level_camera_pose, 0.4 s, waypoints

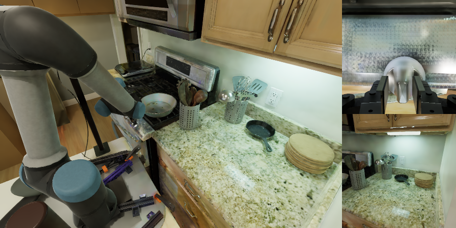R -234 614 758, 11 97 20, 60 9 -79, 25. Camera 664, 0 59 80, 100 0 0
R442653440511597520560509421025

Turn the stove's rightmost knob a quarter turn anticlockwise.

R442654439511598519574504433025
